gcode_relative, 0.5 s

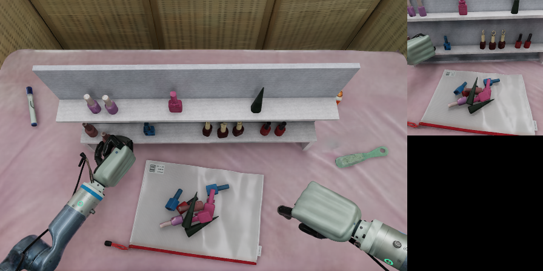R 285 -219 201, -35 38 -86, 56 82 13, 22, tips -27 96 110, -47 120 133, -43 80 86, -55 81 70, -70 83 57. L 493 231 111, 75 43 -51, 50 -87 0, 25, tips 5 94 118, 22 120 139, 25 80 89, 38 82 73, 54 83 61. Camera 222 -27 857, 36 1 -93, 2 -100 0

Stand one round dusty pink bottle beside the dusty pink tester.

T1 G91 G1 X0.2 Y-0.3 Z-0.1 A0.0 B-0.1 C0.0 S29.5
T2 G91 G1 X23.9 Y6.5 Z-8.1 A0.0 B0.0 C0.0 S0.0
